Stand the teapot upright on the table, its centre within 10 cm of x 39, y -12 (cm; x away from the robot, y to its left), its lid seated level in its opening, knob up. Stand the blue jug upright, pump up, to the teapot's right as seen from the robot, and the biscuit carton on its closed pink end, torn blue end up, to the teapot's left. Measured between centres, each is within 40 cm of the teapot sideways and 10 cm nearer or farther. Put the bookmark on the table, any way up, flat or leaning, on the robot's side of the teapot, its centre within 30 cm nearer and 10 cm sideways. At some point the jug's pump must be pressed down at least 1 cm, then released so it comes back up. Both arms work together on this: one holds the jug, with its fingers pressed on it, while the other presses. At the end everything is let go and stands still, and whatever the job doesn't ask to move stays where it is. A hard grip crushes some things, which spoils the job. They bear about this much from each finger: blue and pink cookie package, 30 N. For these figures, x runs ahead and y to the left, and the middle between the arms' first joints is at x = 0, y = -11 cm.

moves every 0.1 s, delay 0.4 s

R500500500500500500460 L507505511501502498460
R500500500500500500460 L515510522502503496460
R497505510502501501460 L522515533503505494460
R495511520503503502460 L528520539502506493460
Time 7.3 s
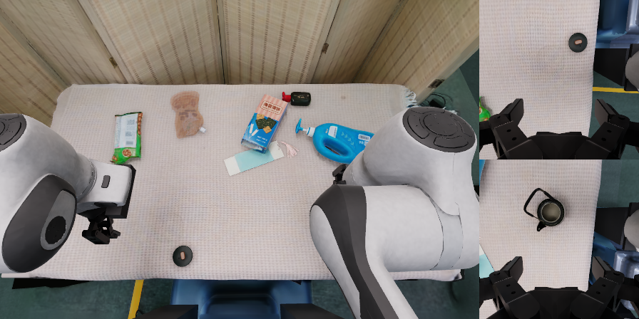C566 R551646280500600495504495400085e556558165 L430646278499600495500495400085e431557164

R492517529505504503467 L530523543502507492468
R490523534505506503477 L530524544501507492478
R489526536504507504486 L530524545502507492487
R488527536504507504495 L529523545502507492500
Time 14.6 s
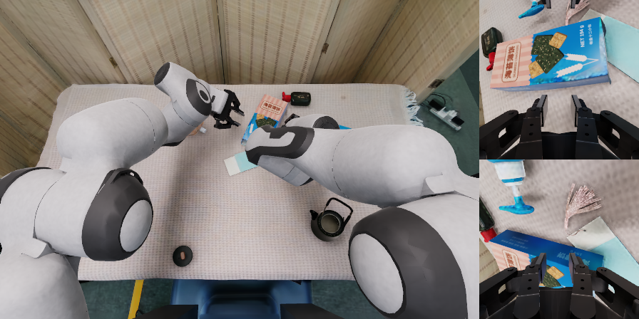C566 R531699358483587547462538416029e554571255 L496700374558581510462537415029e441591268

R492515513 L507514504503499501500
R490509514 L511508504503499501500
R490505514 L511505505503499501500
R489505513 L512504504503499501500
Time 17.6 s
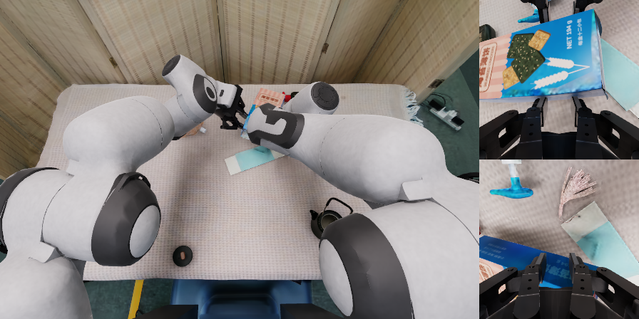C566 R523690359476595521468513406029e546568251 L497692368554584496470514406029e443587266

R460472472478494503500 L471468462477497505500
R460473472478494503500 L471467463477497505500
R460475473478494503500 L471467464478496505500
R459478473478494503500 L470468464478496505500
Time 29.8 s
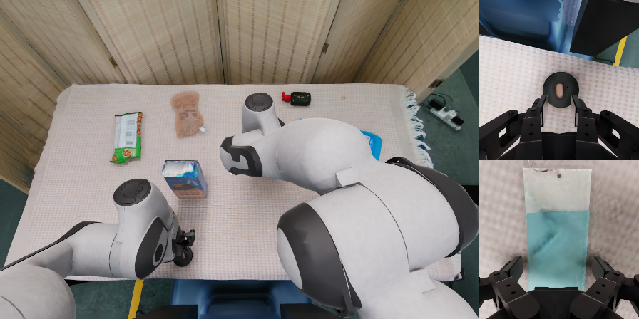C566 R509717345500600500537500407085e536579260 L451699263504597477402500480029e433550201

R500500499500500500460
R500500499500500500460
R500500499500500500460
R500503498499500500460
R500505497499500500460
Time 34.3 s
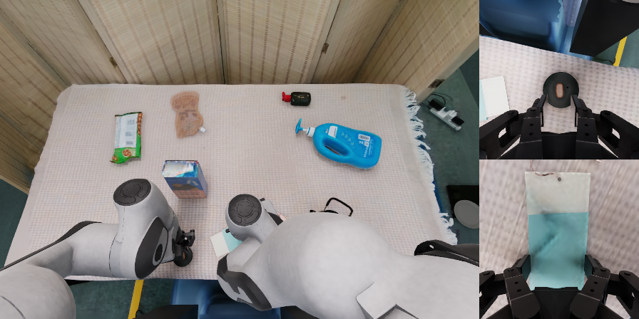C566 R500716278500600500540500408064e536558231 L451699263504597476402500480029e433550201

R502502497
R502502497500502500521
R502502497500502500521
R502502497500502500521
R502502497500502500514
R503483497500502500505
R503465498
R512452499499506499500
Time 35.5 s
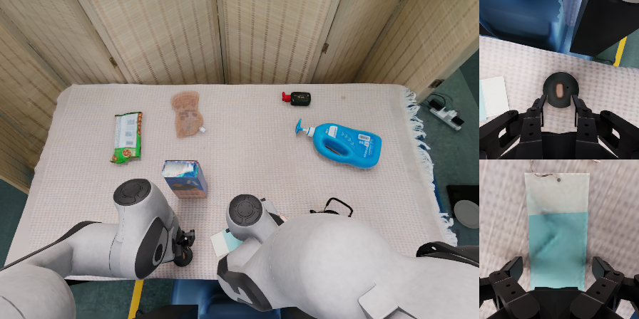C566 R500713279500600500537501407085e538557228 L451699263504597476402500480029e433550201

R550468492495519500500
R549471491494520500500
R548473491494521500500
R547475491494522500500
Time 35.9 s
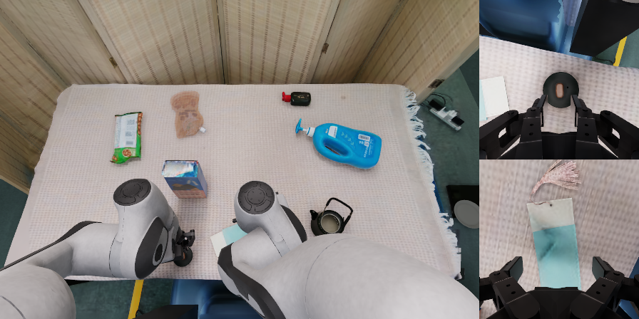C566 R509701280500600498522498403085e546552216 L451699263504597476402500480029e433550201

R546476492495522500500
R546478492495522500500
R547479492495521500500
R547481492494521500500
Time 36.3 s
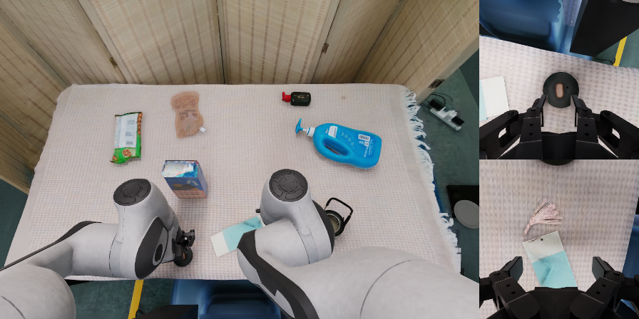C566 R523695280500600494502494400085e552550208 L451699263504597476402500480029e433550201

R547482492494520500500
R544484492495519500500
R541486493495517499500
R535487494496515499500
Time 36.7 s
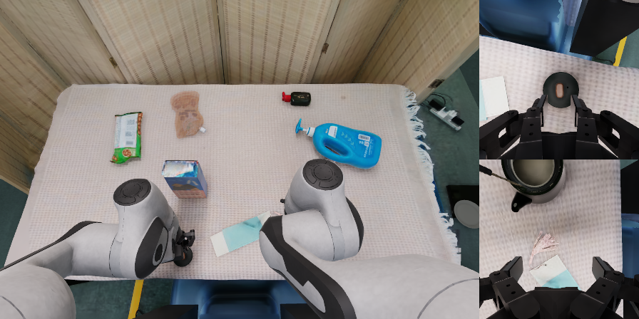C566 R537691281498599490480490403085e556550202 L451699263504597476402500480029e433550201

R530488494496513499500
R521489495496509499500
R518489496496507500500
R516490496496506500500
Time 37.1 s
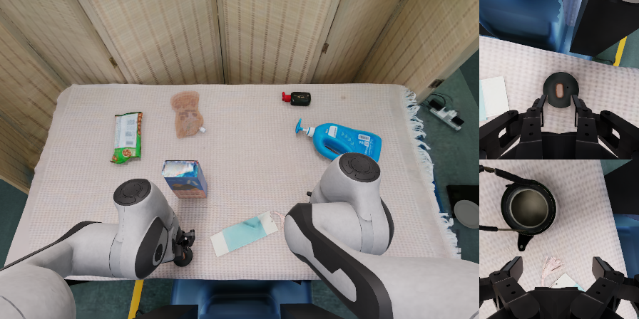C566 R549690280496599487462487408085e558550199 L451699263504597476402500480029e433550201

R514490496497505500500
R514491496497504500500
R513491496497504499500
R513491496497504499500
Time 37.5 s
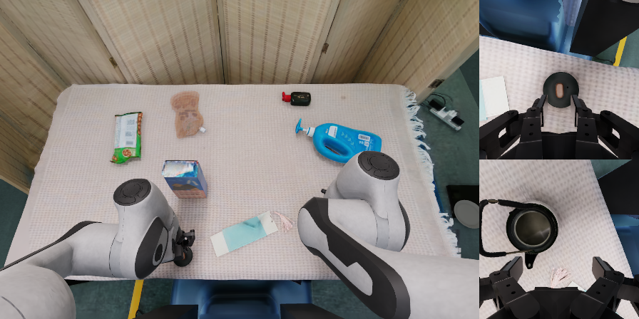C566 R555689280495599486454485412085e558550199 L451699263504597476402500480029e433550201

R510491497497503500500
R510491497497503500500
R510491496496503500500
R509492496496503500500
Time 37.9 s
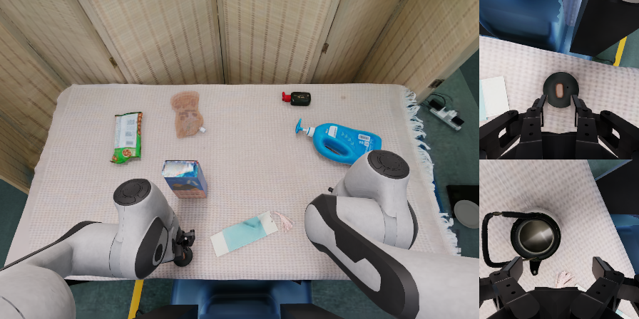C566 R558689280495599486450485415085e559550199 L451699263504597476402500480029e433550201

R507492496497502500500
R506493497497501500500
R504493496497500500500
R504493496
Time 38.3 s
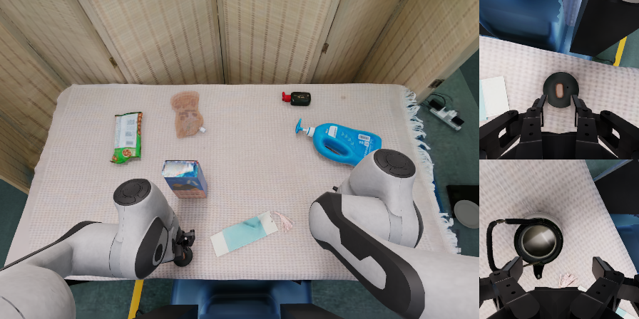C566 R560688280494599485447485416085e559550199 L451699263504597476402500480029e433550201

R503493496497500500500
R503493496
R503494498
R502495498
R500496499
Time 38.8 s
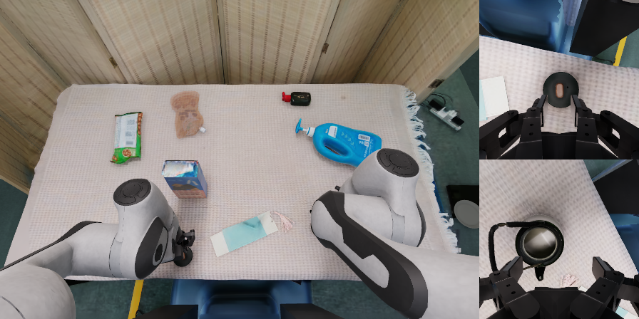C566 R561688280494599485447484417085e559550199 L451699263504597476402500480029e433550201

R499498499
R498499499
hold
hold
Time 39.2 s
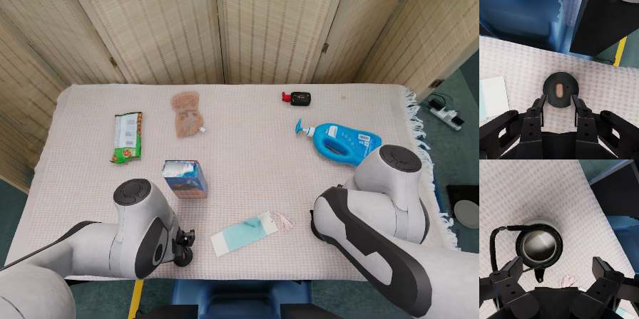C566 R562687279494598483446482418085e559550198 L451699263504597476402500480029e433550201

hold
hold
hold
hold
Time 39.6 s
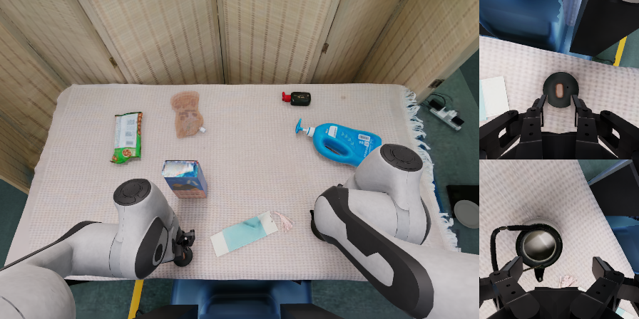C566 R561686279494598483446482417085e559550198 L451699263504597476402500480029e433550201

hold
hold
hold
hold
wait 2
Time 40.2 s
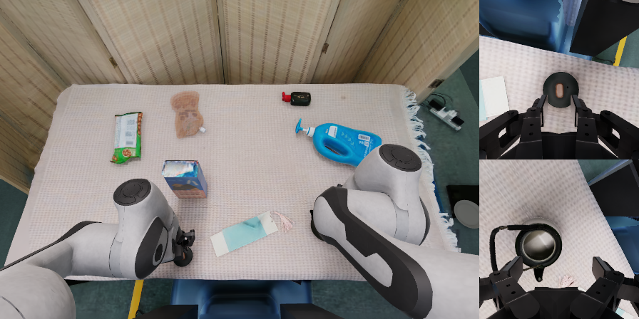C566 R561686279494598483447482417085e559550198 L451699263504597476402500480029e433550201

R500511499501500500460 L500505499
R499523497500500500460 L500511497
R499532496501500500460 L500515496
R498538496500500500466 L501519496500499500500
R498538498500500500476 L501521497
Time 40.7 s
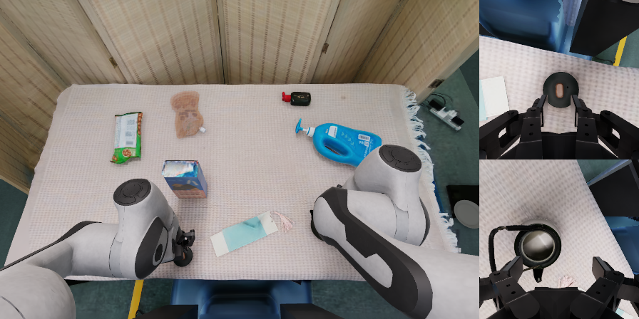C566 R561687279494598482447482417081e559550198 L451699263504597476402500480029e433550202

R498535500500500500485 L502521498
R497527503500500501494 L503518500
R497523504 L504516500
R496521505 L504515501
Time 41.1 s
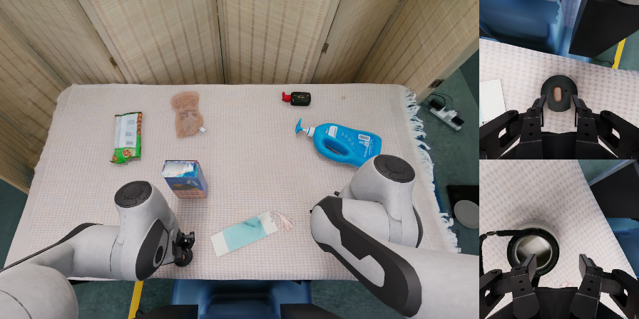C566 R561694276495598483446483417044e558550202 L451701261504597475402499480029e434550203

R496518505 L504514501
R496518504 L505513501
R496517504 L505513500
R496517504 L505513500
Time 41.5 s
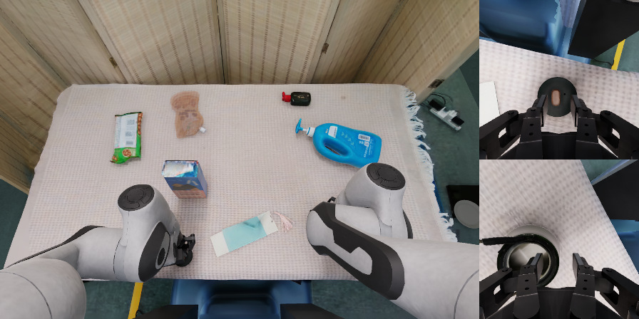C566 R561700275495598482446482418038e558550209 L450704261503597475402498480029e434550207

R496517504 L505513500
R496517503 L505514500
R496515503 L505512500502498498500
R496512504 L505511500502499498500
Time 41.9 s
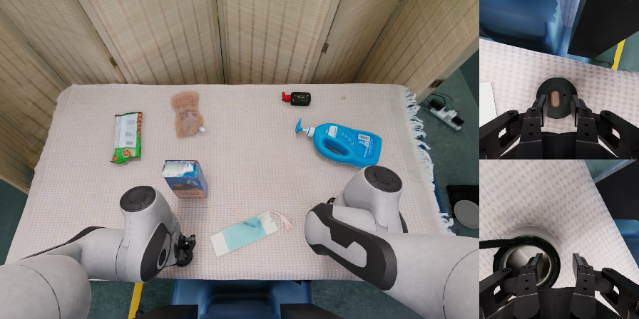C566 R561703275495598482446482418038e558551212 L450706261503597475402498480029e435551209

R496510505 L505509500
R496508505 L505508501
R497508505 L505507501
R497507505 L505507501
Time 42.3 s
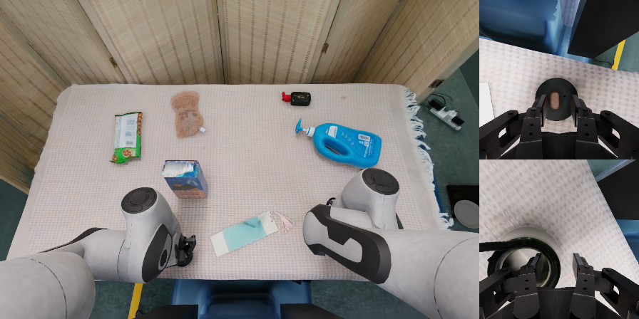C566 R561705274495598482446482418038e558551215 L450708260503597475402498479029e435551211

R498507504 L504506500
R499505503 L503505500
R501503503 L502502500
R502501503 L500501501
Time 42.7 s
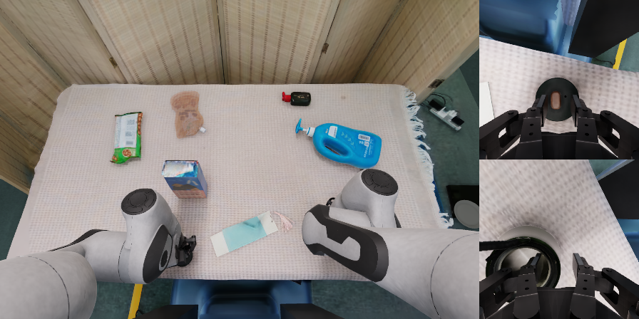C566 R560706275494598483446482418038e557551216 L451708261504597476402499479029e435551212

R502499503
R502498502 L500499502
R501498501 L500499502
L500499502
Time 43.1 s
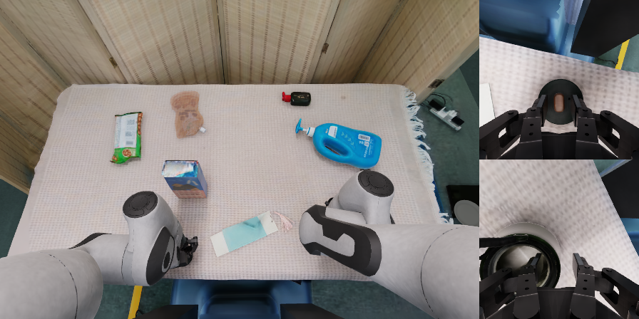C566 R560707275494598483447482417038e557552218 L452710260505597477402500479029e436551214

L500499502
L500499502
L500499501
L499499501
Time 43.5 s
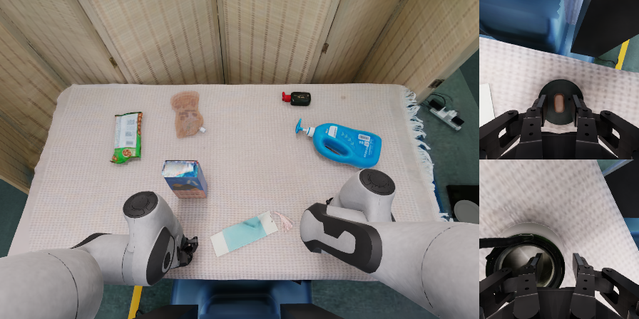C566 R560707276494598483446483417038e557552219 L452710260505597477402500479029e436551214

hold
hold
hold
hold
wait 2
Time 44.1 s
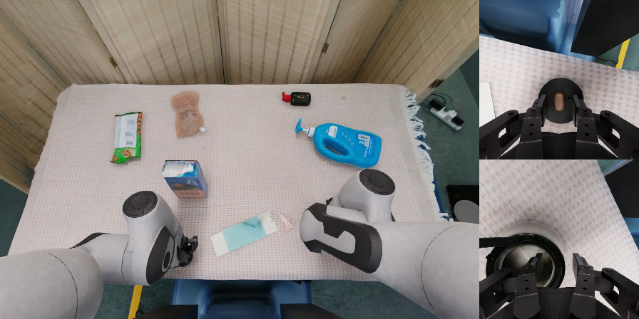C566 R560707276494598483446483417038e557552219 L451710261505597477402500479029e436551214

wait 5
R500499500500500500462 L500499499500500500471
R500499500500500500462 L500499499500500500471
R500499500500500500466 L500499499500500500475
R500500500500500500475 L500499499499500500484
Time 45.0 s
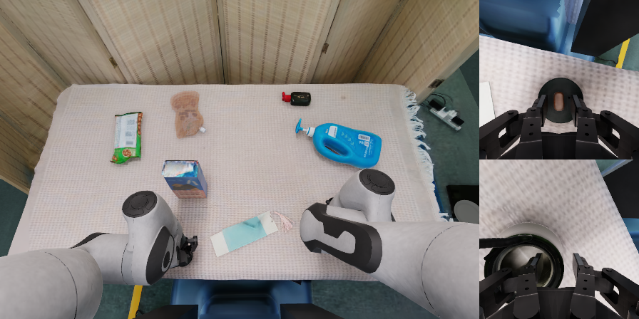C566 R560707276494598483446482417038e557552219 L451710261505597477402500479029e436551214

R500500500500500500484 L500500498499500500488
R500500501501500500485 L500500498499500500488
R499483501501500500485 L500489501499495500488
R497466502 L500479503500491500490
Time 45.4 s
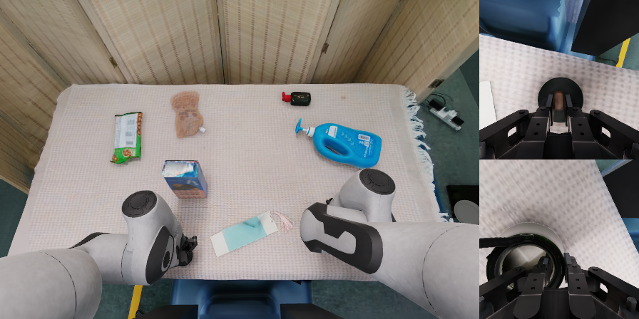C566 R560707275494598482446482418015e557552218 L451709261505597477402500479013e435551214

R486462507501502499490 L499476507500483500490
R475462513502504499490 L499475511501477500490
R464473517502505498490 L498480513501473501490
R456485518501506498490 L497486513501471501490
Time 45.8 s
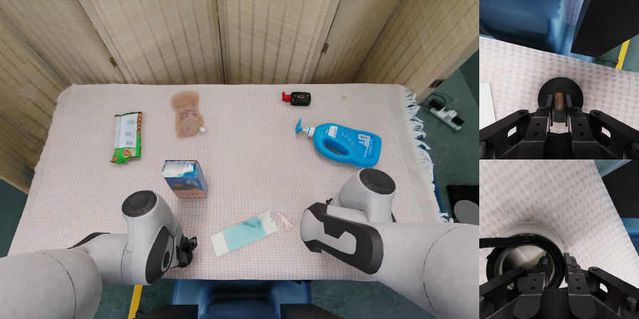C566 R560705275493598481447481417015e557551215 L451709260505597476403500477012e435551212

R452494518500507499490 L496491513500470501490
R450499519499508499490 L496494512499470500490
R451501521499508499490 L496495513499470500490
R451503523499508499490 L496496514500470500490
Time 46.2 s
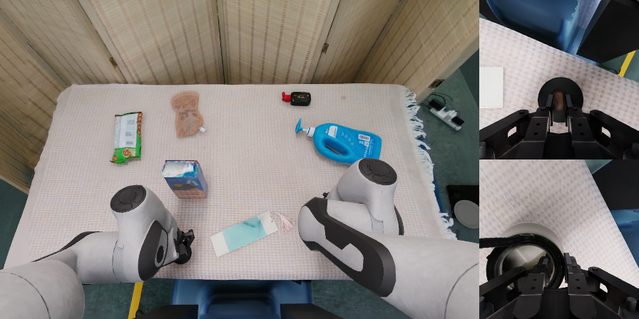C566 R552696279493598484445483418015e557550208 L451703263510597479410500457012e434550206

R450504524498509500490 L497496515500470501490
R450505524498509500490 L496496516501470501490
R449505524498509500490 L495497517501470501490
R449506524498508500490 L495497518502470501490
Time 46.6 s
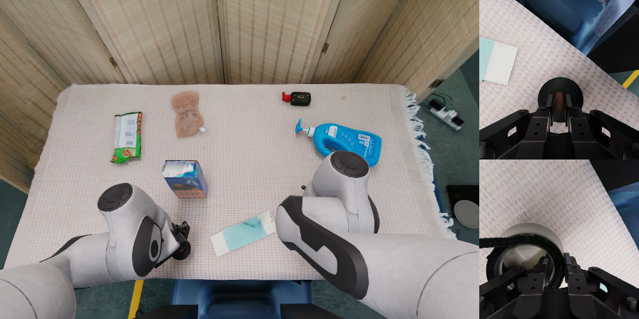C566 R539695283493599485441484421015e554550209 L451702266517597481425500433012e433550205

R448506523498508500490 L494498518502470502490
R448506523498509500490 L494498517501471502490
R448506523498509500490 L495499513501478502490
R447505523498509500490 L495499510501486501490
